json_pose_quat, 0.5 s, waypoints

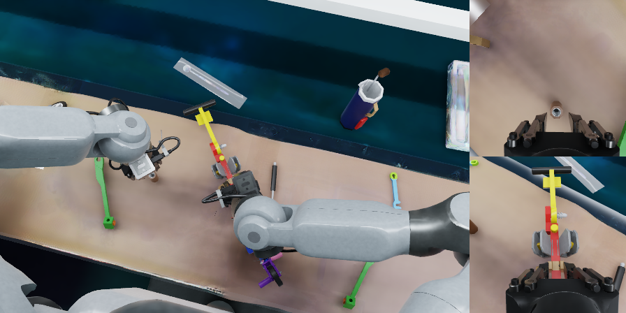R 367 38 61, 40 30 -86, 59 -81 -1, 25. L 337 245 62, -1 0 -100, -72 69 1, 36. Camera 136 -28 1060, 28 7 -96, 24 -97 0
{"right": {"position": [0.367, 0.038, 0.061], "rotation": [0.083, -0.918, -0.299, -0.247], "gripper": 0.025}, "left": {"position": [0.337, 0.245, 0.062], "rotation": [0.003, 0.393, -0.920, -0.002], "gripper": 0.036}}

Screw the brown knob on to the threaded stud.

{"right": {"position": [0.364, 0.034, 0.069], "rotation": [0.083, -0.916, -0.305, -0.246], "gripper": 0.040}, "left": {"position": [0.338, 0.245, 0.026], "rotation": [0.004, 0.392, -0.920, -0.003]}}
